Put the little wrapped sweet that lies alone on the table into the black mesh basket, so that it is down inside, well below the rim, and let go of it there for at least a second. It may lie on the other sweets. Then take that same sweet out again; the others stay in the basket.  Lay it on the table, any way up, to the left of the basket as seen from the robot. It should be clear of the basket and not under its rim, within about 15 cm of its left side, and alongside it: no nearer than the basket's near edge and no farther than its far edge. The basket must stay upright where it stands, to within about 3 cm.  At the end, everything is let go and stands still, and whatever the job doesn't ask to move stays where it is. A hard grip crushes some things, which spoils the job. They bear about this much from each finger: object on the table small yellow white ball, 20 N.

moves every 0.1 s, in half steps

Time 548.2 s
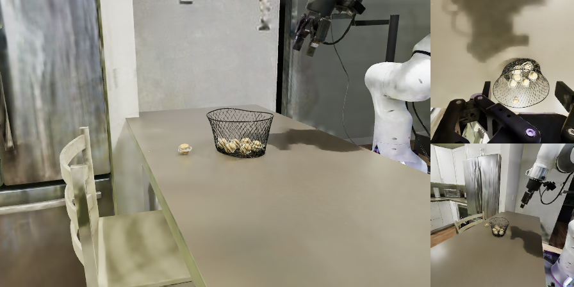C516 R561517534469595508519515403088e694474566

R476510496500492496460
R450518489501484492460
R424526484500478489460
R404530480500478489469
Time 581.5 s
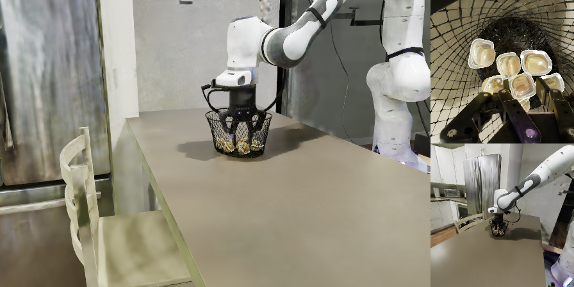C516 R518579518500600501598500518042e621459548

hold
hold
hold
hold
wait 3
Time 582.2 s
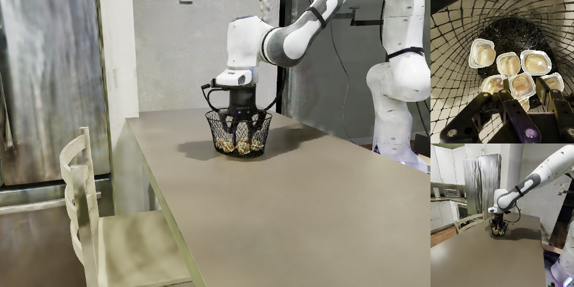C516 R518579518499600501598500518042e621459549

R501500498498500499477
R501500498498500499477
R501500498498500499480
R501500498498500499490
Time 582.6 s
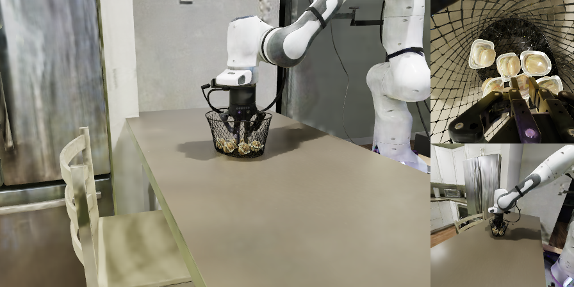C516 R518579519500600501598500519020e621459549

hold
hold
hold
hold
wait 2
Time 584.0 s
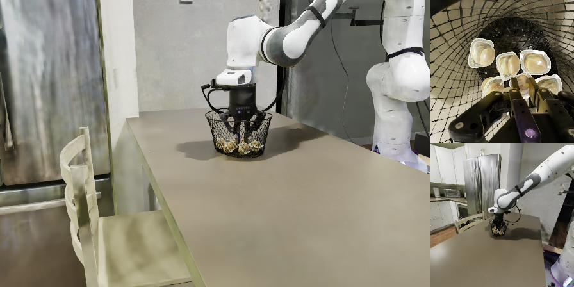C516 R519579518500600500598500519019e622459549

R500454500
R500434500
R500404500
R500382500
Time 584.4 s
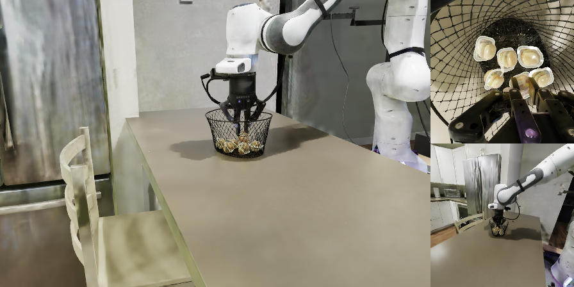C516 R519569518501600500598499519019e625458549

R502370490
R506368481
R508394466
R511420455
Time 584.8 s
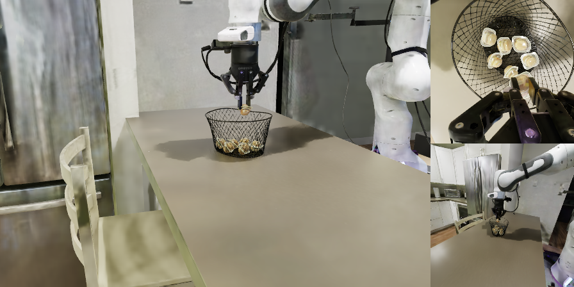C516 R520549515500600500598500520019e632457550

R506458466
R501486478
R497502492503506499500
R495508498503508499500
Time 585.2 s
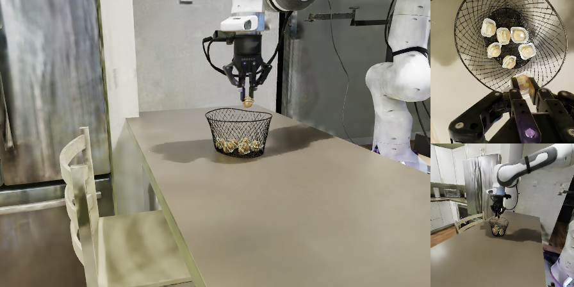C516 R521545512500600499598500521019e633457550

R492508499503506499500
R492506499
R491504500
R492502503
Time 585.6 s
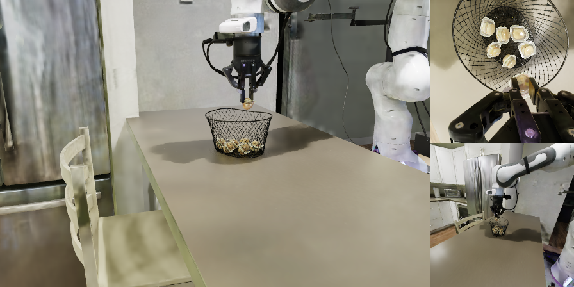C516 R521546511501600500598499519019e632457550

R493500506
R496498505
R498498505
R500498504
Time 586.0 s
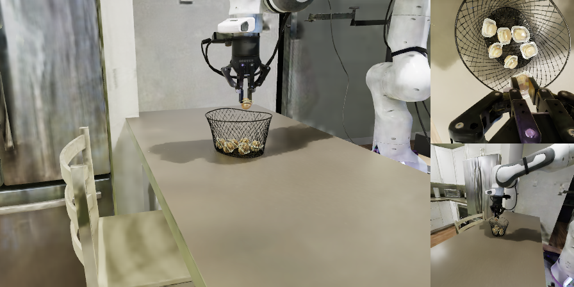C516 R520546511501600500598499518019e632457550

R503500503
hold
hold
hold
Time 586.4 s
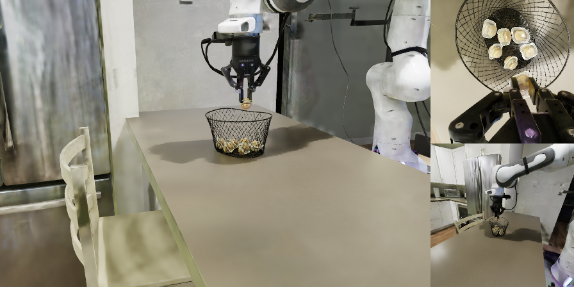C516 R520546511500600501598499519019e632457550

hold
R508500477
R513500455
R521502428
R524504410
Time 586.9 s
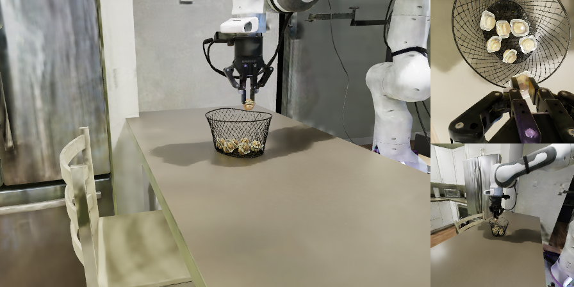C516 R522546505500600501598499519019e632457549

R522504409
R519520412
R515534417
R510548417
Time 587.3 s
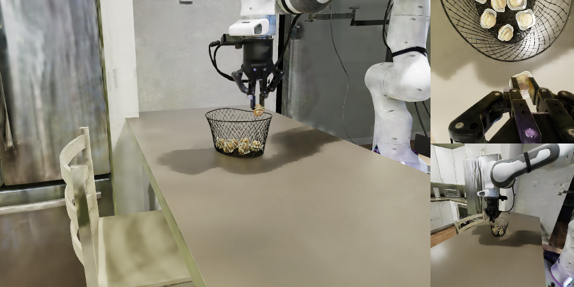C516 R527548493501600501598498519019e631457547

R503566429
R500582441
R497594451
R497602466
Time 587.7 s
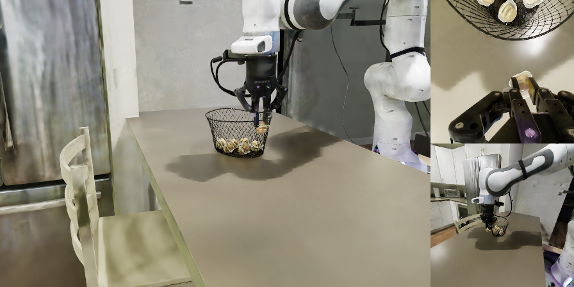C516 R528559484502600501598498519019e626459544

R499606478
R499582487
R499572493
R498564495498502505500
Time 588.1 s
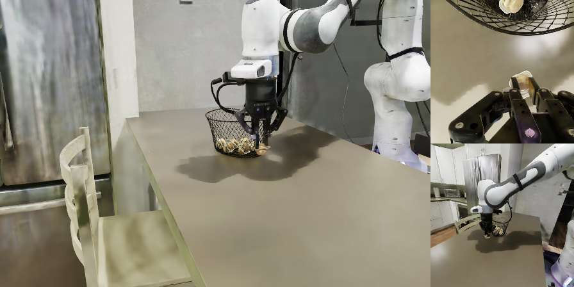C516 R528571483502600501598497519019e621460542

R498556495498502505500
R500550496
R500538496
R500528496
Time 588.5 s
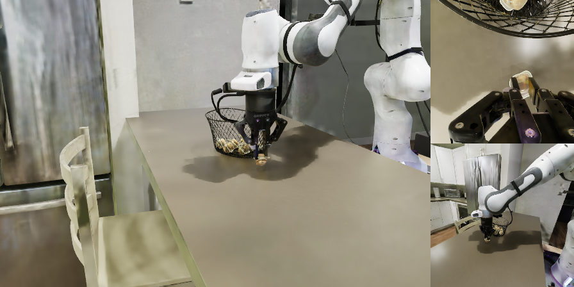C516 R528578483502600501598498519019e618461541

R500518496498500505526
R499512497499500506526
R499508497499500506522
R502508496498502504513
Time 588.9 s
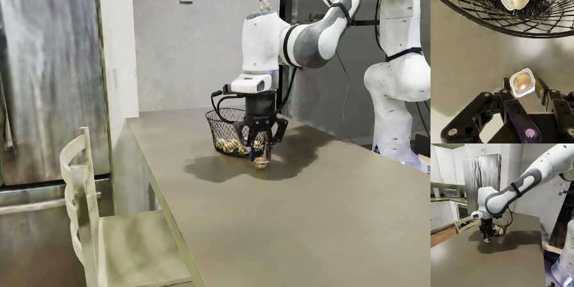C516 R528579483502600502598498519042e618461541

R502508496
R502508496
R501506498
R503504499
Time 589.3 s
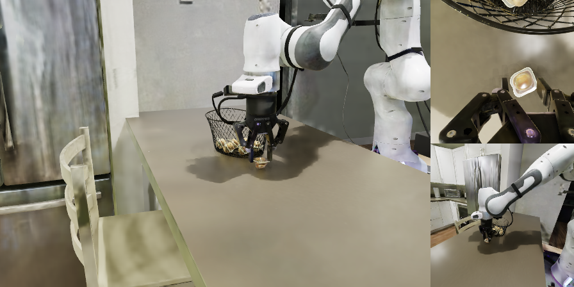C516 R528580482501600501598499519045e618461541

hold
hold
R498498504
R499496502
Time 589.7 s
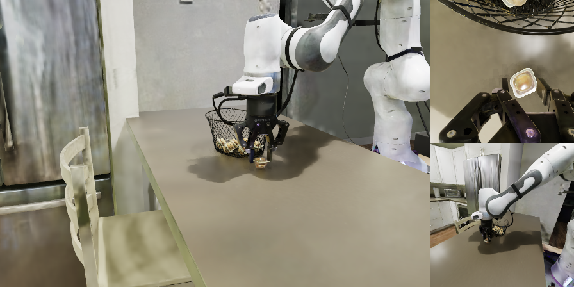C516 R528580482500600501598500518045e618461541

R500478500500500500540
R502462501500498500540
R503424499500498500540
R504394500500498500531
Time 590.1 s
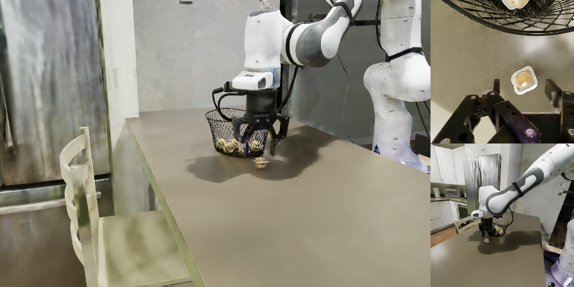C516 R527576482499600501598501518070e620460542

R506378501501498498523
R507376499500498496514
R510412498498498495505
R511450496499498493500
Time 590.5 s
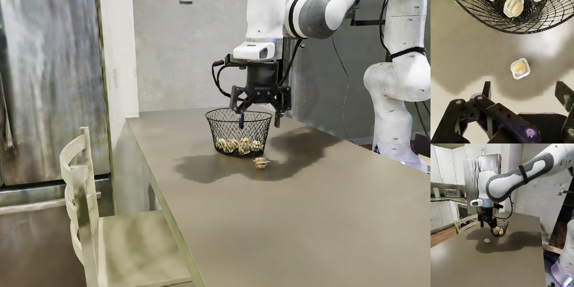C516 R527560483496600501598503518088e626458544

R511482496499498493500
R511496496500498491500
R509498495498498490500
R507498494497498492500
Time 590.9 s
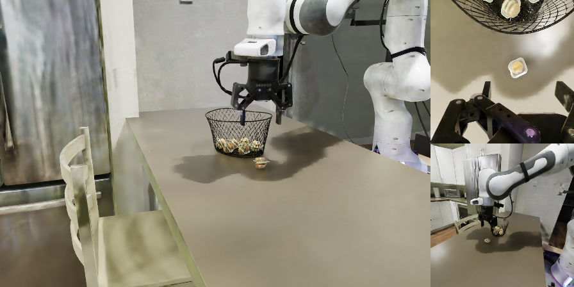C516 R528559483498600502598502517088e627458544

R502496495499496493500
R500496496498496495500
R497498497
R495502498
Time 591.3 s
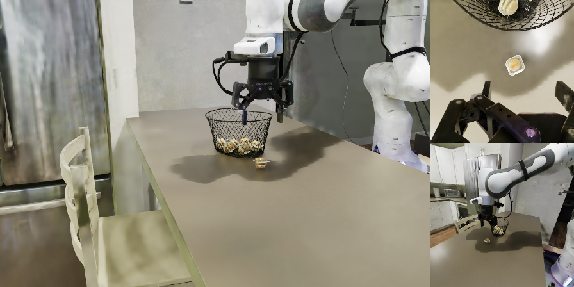C516 R529558482500600501598500518088e626458544

R496504500
R497504501
hold
hold
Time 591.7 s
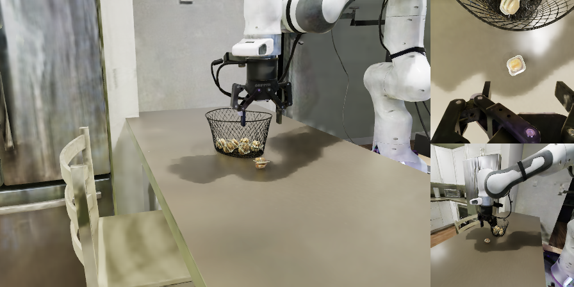C516 R528559482501600501598499519088e626459544

hold
hold
hold
hold
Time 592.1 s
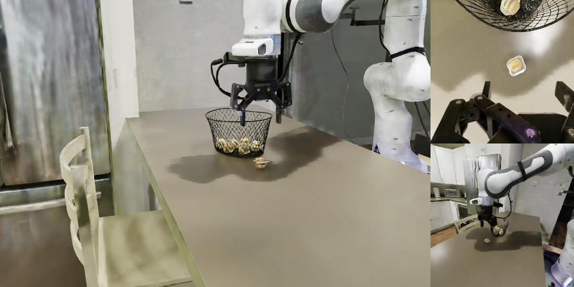C516 R528559482501600501598499519088e626459544

hold
hold
hold
hold
